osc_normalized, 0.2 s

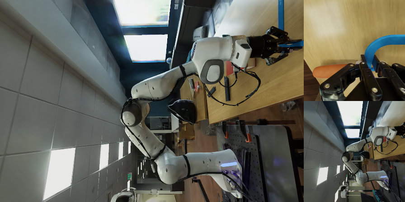R 470 -341 38, -4 -12 -99, 99 -16 -2, 20. Camera 193 -828 516, 18 98 4, 0 4 -100

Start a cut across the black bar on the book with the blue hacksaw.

[-0.002, 0.009, 0.101, 0.225, -0.040, -0.001, 0.99]
